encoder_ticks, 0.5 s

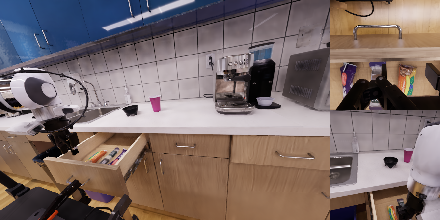R joints 24 10 13 -155 -8 164 40, 314 252 174, -1 0 -100, -5 100 0, 60. Camera 85 -306 432, 90 33 -30, 30 -94 -14
2324,2166,2191,287,1955,3917,2503,60

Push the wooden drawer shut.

2438,2228,2065,202,1791,4075,2662,60
